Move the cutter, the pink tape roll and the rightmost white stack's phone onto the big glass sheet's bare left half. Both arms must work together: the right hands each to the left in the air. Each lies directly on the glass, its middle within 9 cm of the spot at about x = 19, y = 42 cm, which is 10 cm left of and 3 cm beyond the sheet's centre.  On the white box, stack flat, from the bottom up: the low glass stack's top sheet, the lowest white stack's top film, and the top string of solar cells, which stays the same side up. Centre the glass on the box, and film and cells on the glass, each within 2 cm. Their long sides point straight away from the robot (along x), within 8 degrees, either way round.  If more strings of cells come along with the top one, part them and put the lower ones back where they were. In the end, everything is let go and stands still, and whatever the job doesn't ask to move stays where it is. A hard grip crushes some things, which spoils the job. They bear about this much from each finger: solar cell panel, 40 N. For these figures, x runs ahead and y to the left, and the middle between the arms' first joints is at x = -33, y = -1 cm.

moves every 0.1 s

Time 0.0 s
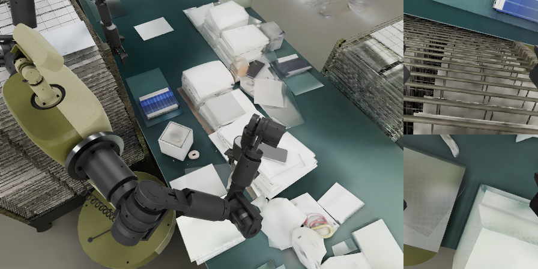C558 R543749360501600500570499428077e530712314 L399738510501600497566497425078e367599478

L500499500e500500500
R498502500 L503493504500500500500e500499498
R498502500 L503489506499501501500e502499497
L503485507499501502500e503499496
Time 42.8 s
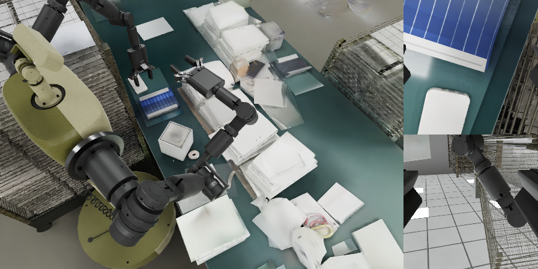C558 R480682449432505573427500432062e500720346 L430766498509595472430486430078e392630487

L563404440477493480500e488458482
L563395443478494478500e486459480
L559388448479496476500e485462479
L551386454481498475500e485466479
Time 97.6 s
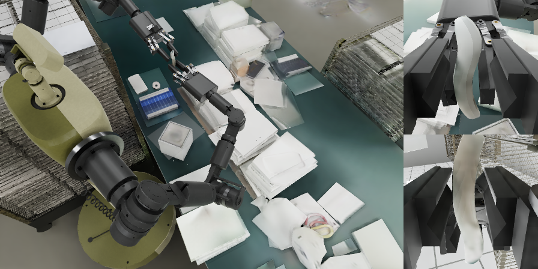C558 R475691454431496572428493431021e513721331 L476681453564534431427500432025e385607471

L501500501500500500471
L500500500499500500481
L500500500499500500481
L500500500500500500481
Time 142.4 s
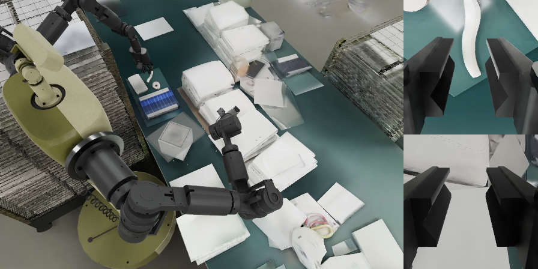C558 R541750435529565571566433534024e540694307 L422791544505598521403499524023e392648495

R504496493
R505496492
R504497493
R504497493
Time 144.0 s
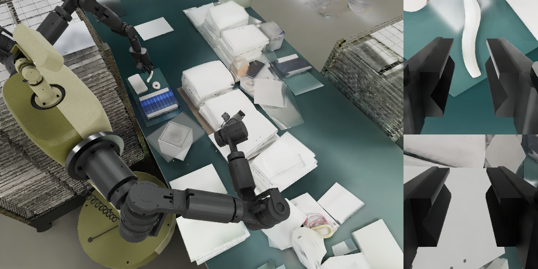C558 R545747427529564571566433534024e542689299 L422791544505598521403499524023e392648495

R501498499e503491499
R502497499
R501498499
R501499498
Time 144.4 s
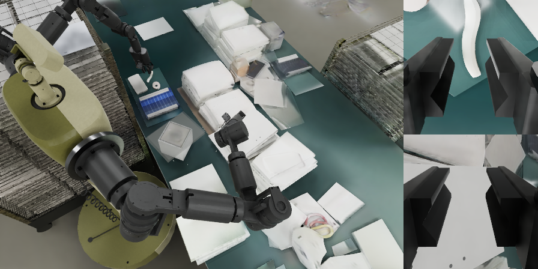C558 R546747426529564571566433534024e543686298 L422791544505598521403499524023e392648495

R501499499
R501499499
R501498498
R501498498
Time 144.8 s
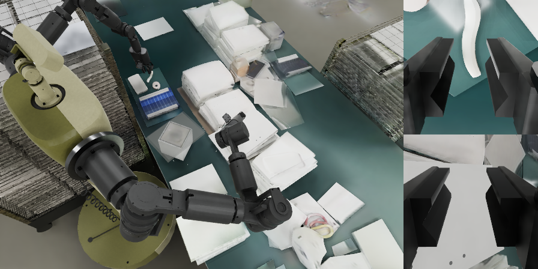C558 R546747425529564571566433534024e543686297 L422791544505598521403499524023e392648495

hold
Re502494501
Re502494501
hold
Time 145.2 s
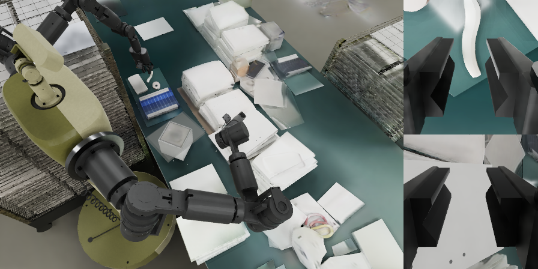C558 R546747425529564571566433534024e544685297 L422791544505598521403499524023e392648495

hold
hold
hold
hold
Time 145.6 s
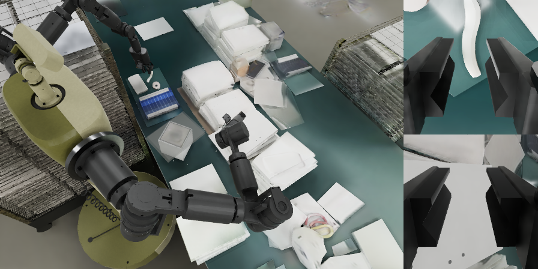C558 R546747425529564571565433534024e544685297 L422791544505598521403499524023e392648495

hold
hold
L502500496e500499499
L506502483499504501500e503499496
L512504467497508503500e507500491
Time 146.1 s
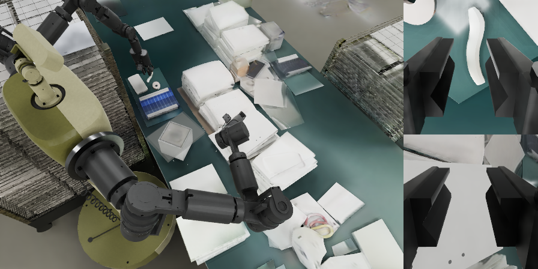C558 R546747425529564571565433534024e544684297 L423792539504598519404498527023e393648493

L516506452495511505500e511500486
L516507441494514506500e514501482
L512506435495515508500e515500479
L508505430496517509500e516500476
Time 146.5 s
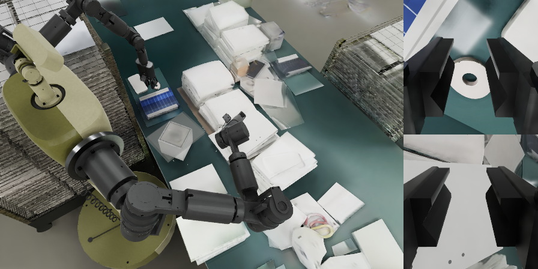C558 R546747425529564571565433534024e544684297 L430794514497599512412492546023e399648486

L504503430498520510500e516501473
L500501434500520510500e516501471
L497500440501520510500e515502471
L497498448503520509500e514503471
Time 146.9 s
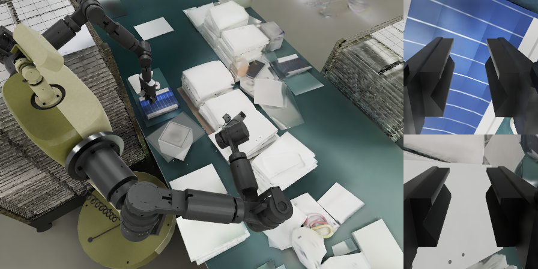C558 R546747425529564571565433534024e544684297 L430794487486598514430481569023e405648474

L498497456505519507500e512503471
L500495464506517505500e510503473
L503495469506517504500e508503475
L505495475506515502500e507504479
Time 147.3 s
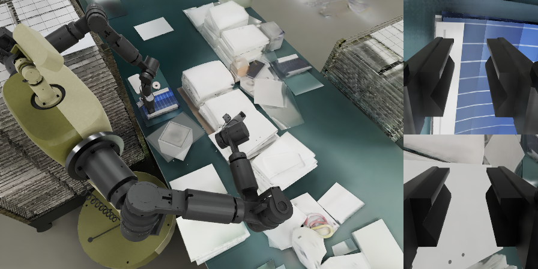C558 R546747425529564571565433534024e544684297 L430793473484596524449471581023e409649464

L505496480506511501500e505503483
L505496486504509500500e503502487
L503498492502505500500e502500492
L502499497e501500497
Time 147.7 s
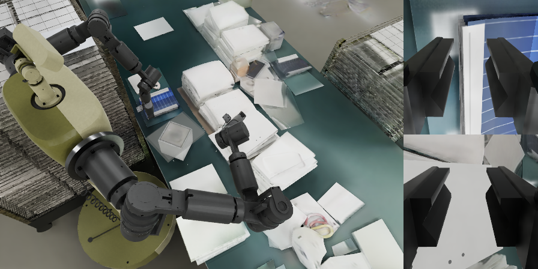C558 R546747425529564571565433534024e544684297 L433791466487594532459466585023e411650458

hold
hold
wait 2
L500511503e501510501
L500532508500499500500e503528502
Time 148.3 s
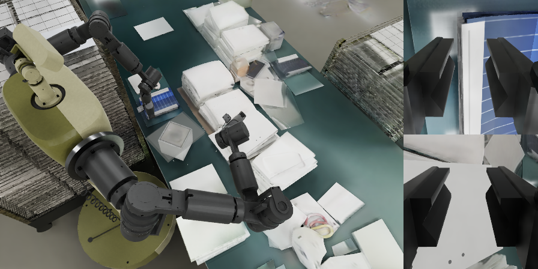C558 R546747425529564571565433534024e544684297 L433795467487594532459466584023e411653459

L499537508e503533501
L499518503e501516501
L499504500
hold
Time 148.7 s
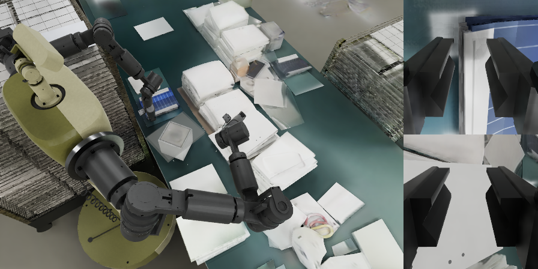C558 R546747425529564571565433534024e544684297 L432802469486594532458465584023e412660459

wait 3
L500500500500499500494
L500500500500499500494
L500500500500500500489
L500500500500500500491
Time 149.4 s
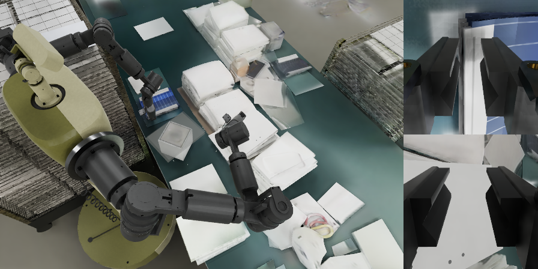C558 R546747425529564571565433534024e544684297 L433802469487594532458465584012e412660459

L500500500500500500492
hold
hold
hold
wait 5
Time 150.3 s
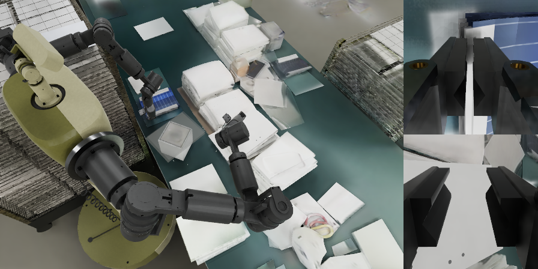C558 R546747425529564571565433534024e544684297 L433802469487594532458465584004e412660459

L500500500500500500515
L500500500500500500515
L500500500500500500511
hold
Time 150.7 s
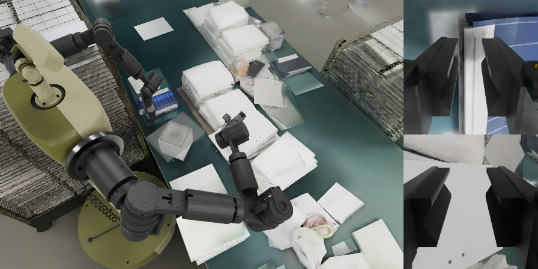C558 R546747425529564571565433534024e544684297 L433802469487594532458465584017e412660459

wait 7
L500502501e500501500
L499505502e500504501
L498506502e500504501
L499503501e500502501
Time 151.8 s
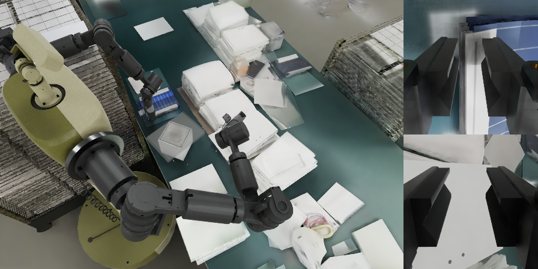C558 R546747425529564571565433534024e544684297 L432803469487594532458465584017e412661459

hold
hold
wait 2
L500500500500501500494
L500500500500501500494
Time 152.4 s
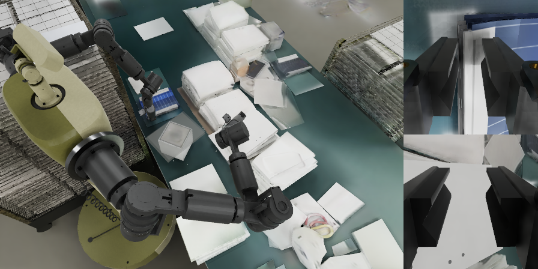C558 R546747425529564571565433534024e544684297 L432803470487594532459465584014e412661459

L500500500500500500494
hold
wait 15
L500500500500500500507
L500500500500500500507
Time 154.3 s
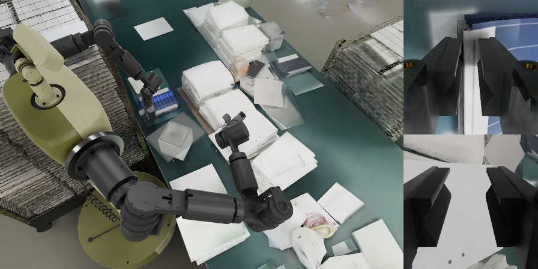C558 R546747425529564571565433534024e544684297 L432803470487594532459465584013e412661459

L500500500500500500506
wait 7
L501499499e500499499
L501496497e500496499
L501495496e500496499
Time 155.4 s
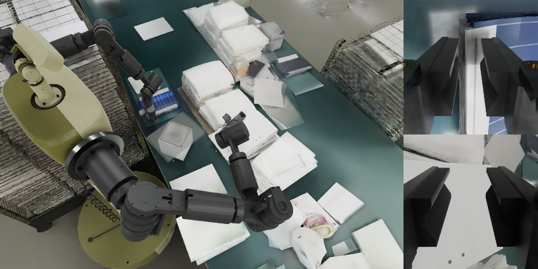C558 R546747425529564571565433534024e544684297 L433803469487594532459465584015e412661459

L501497498e500497499
hold
hold
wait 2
L500500500500500500494
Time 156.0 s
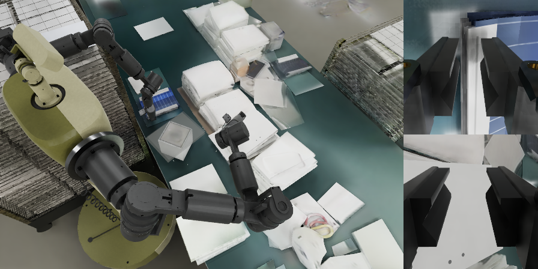C558 R546747425529564571565433534024e544684297 L433802469487594532459465584015e412660459

L500500500500500500494
L500501500500500500492
hold
hold
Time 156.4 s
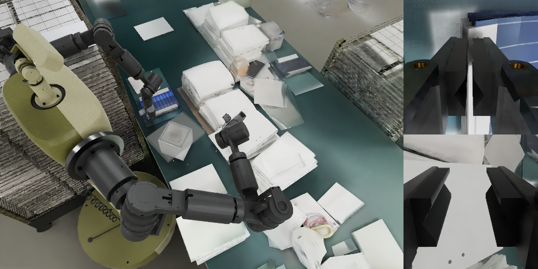C558 R546747425529564571565433534024e544684297 L433802469487594532459465584003e412660459

hold
hold
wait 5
L500500500500500500511
L500500500500500500511
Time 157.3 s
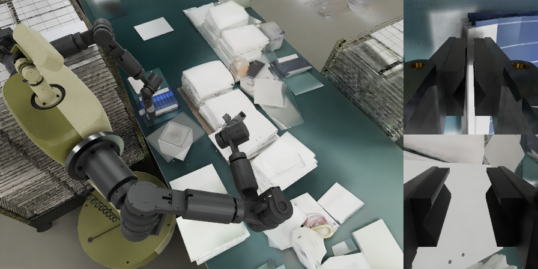C558 R546747425529564571565433534024e544684297 L433802469487594532459465584008e412660459

L500500500500500500509
L500499500
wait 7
L499501500e500500500
L500502501e500501500
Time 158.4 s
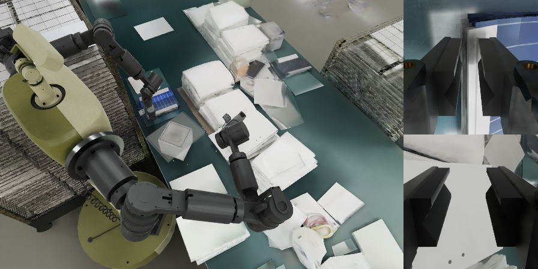C558 R546747425529564571565433534024e544684297 L433802469487594532459465584012e412660459

L500502501e500501501
Le500500501
hold
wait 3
L500500500500500500493
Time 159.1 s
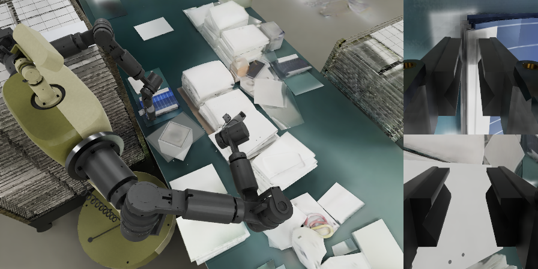C558 R546747425529564571565433534024e544684297 L433802469487594532459465584011e412661459

L500500500500500500493
hold
hold
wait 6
L500500500500500500508
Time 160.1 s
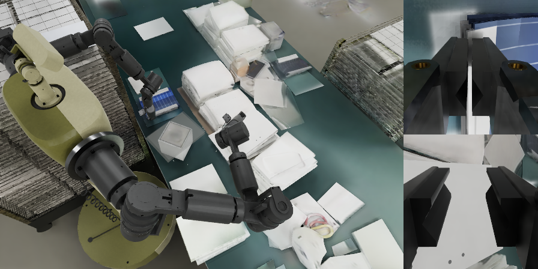C558 R546747425529564571565433534024e544684297 L433803469487594532459465584003e412661459

L500500500500500500508
L500500500500500500507
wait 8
Le500500500
L500501500e500500500
Le500501500
Le500500500
hold
hold
hold
hold
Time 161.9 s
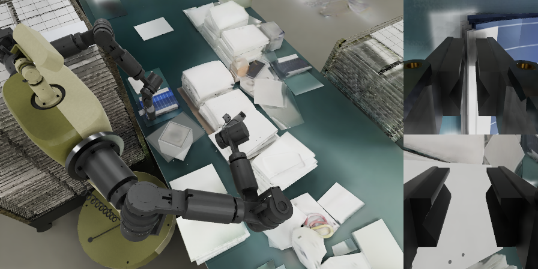C558 R546747425529564571565433534024e544684297 L433803469487594532459465584008e412661459

L500501500500500500496
hold
hold
hold
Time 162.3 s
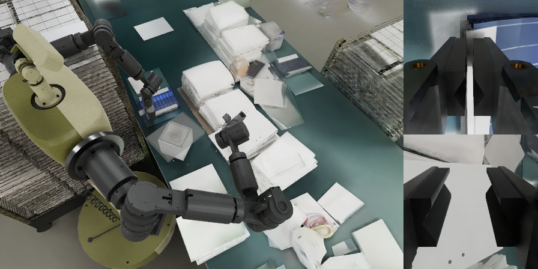C558 R546747425529564571565433534024e544684297 L433803469487594532459465584004e412661459

hold
hold
L500500500500500500507
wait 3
L499495500
L499490501
L501487502
L502486501e495495516
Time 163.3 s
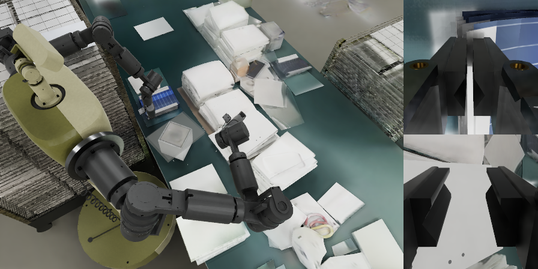C558 R546747425529564571565433534025e544684297 L433799469487594532459465584004e412658460

L502484502e493496520
L503484501
L501491501
L500497501
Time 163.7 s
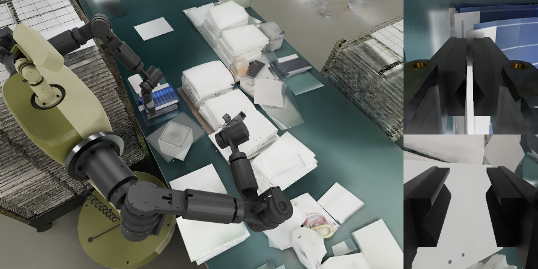C558 R546747425529564571565433534025e544684297 L434794469487594532459465584004e410655464

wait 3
L501499500e500499500
L503497500499503500500e499496501
L505494499498506500500e498491502
L507490499497508500500e498487502
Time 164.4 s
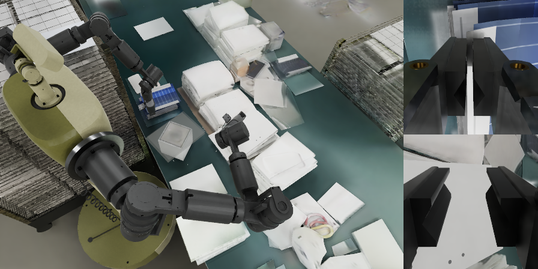C558 R546747425529564571565433534025e544684297 L435792469489594531465467588004e409653465

L509487499496511500500e497484502
L512485500496513500500e496481502
L514482500496514500500e495479502
L515479499496515499500e494476502
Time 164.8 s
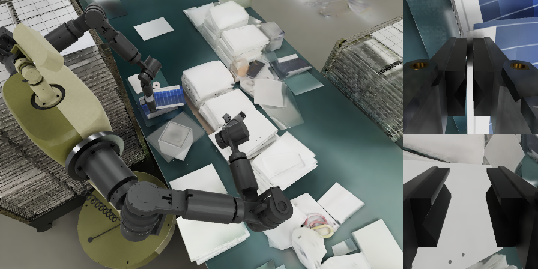C558 R546747425529564571565433534025e544684297 L440786469495596527485473595004e408645466

L515478498496517498500e492475501
L516476498496518498500e491474501
L518474499497518497500e490473500
L518473499498518497500e490474499
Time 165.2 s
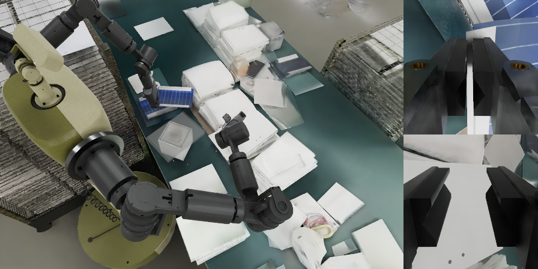C558 R546747425529564571565433534025e544684297 L446776467504598521511478597004e404634466

L517472498498518497500e489474499
L517473498499517496500e488475498
L518473498500516495500e488477497
L517474499501516495500e489478497
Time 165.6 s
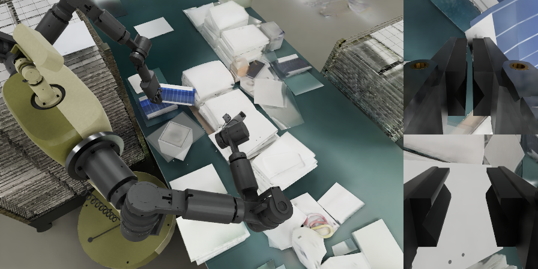C558 R546747425529564571565433534025e544684297 L452765466513598517535479591003e399624465

L516475500501514495500e489481497
L513478500501511496500e490484497
L509483499501509497500e492488498
L507488499501506498500e494491498
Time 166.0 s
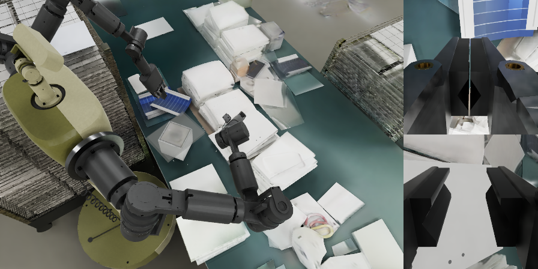C558 R546747425529564571565433534025e544684297 L457757466522596516548475584001e396618464

L500500500500500500500
L500500500500500500500
L502497500
L501498500
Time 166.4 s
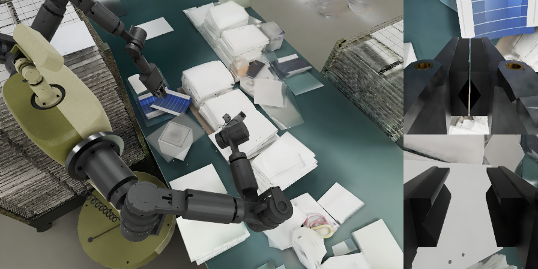C558 R546747425529564571565433534025e544684297 L457756466522596516549475584001e395618464

hold
hold
L501500500500500500521
L500500500500500500521
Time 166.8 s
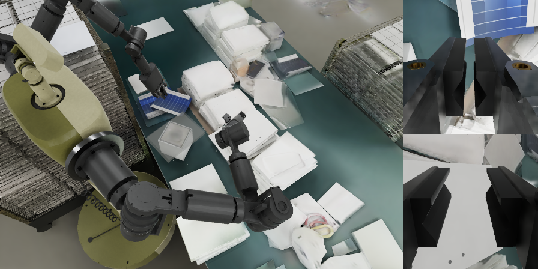C558 R546747425529564571565433534025e544684297 L457756466522596516549475584011e395617464

L500500500500500500516
hold
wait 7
L499503500e501502500
L495510502501499501500e505506499
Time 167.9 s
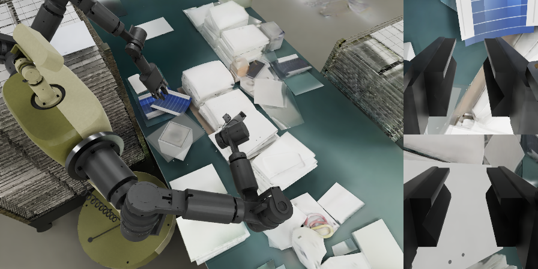C558 R546747425529564571565433534025e544684297 L457757466522596516548475584020e396618464

L492518504503497502500e509512498
L490525506504497503500e513518497
L488530507505497503500e515522496
L488533505506496502500e516526495
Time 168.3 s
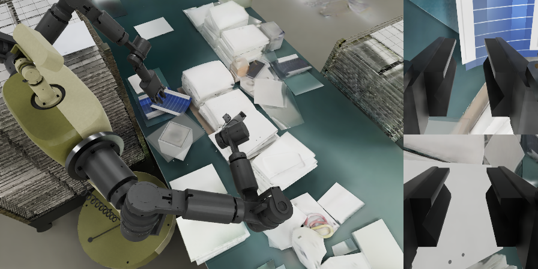C558 R546747425529564571565433534025e544684297 L453768469518596524544471585020e401626463

L490533505506498502500e516528494
L493532503505498501500e515527493
L496529500504498499500e513526493
L498526498504499498500e511524493
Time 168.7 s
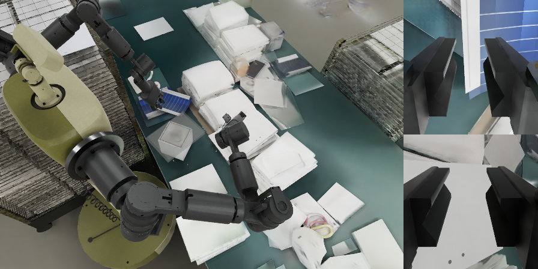C558 R546747425529564571565433534025e544684297 L451779470516594530540466585020e406636460

L500521497503499498500e508520493
L501516496502500498500e506516494
L501509497e503509497
L500503499e501504499
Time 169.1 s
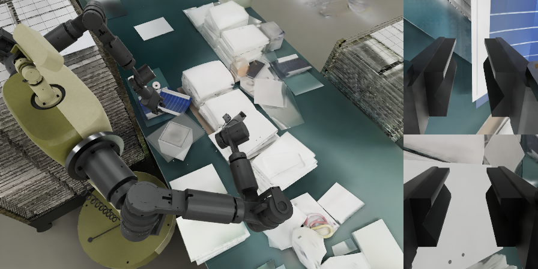C558 R546747425529564571565433534025e544684297 L451786469519592533538462584020e409643458

hold
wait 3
L504513506e502513504
L508538518498498500500e505536514
L505544520498498500500e504541516
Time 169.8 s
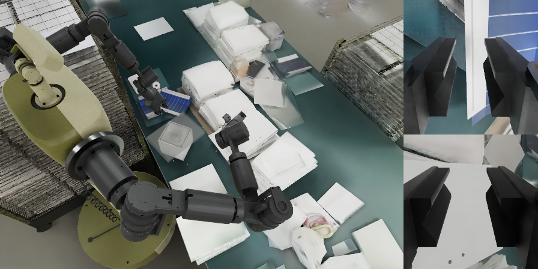C558 R546747425529564571565433534025e544684297 L453795474519593533537462585020e410650461

L500524510e501522508
L499506501
hold
hold
hold
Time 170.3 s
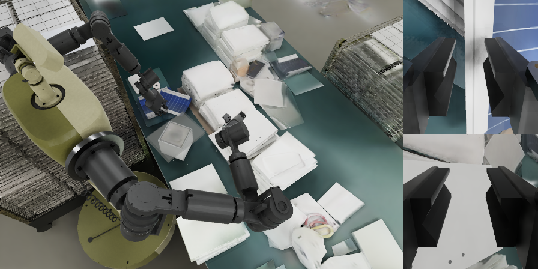C558 R546747425529564571565433534025e544684297 L452799475518593533537463585020e411655463

L500500499500500500486
L500500500500500500486
L500500501500500500491
hold
